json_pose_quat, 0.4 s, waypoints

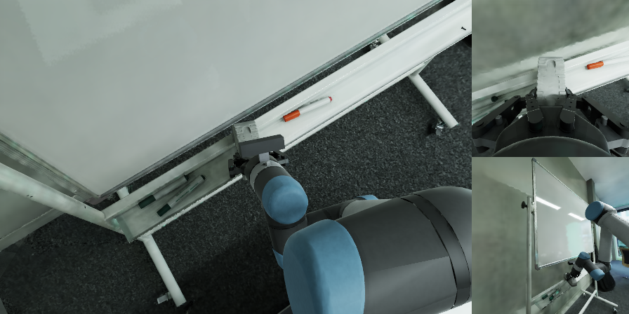R 570 -35 59, 54 -15 -82, -37 -93 -7, 53. Camera 366 154 1025, 22 -16 -96, -57 -82 0
{"arm": {"position": [0.570, -0.035, 0.059], "rotation": [0.023, 0.937, -0.188, 0.295], "gripper": 0.053}}

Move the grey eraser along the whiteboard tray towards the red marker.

{"arm": {"position": [0.570, -0.039, 0.053], "rotation": [0.023, 0.936, -0.189, 0.295], "gripper": 0.014}}
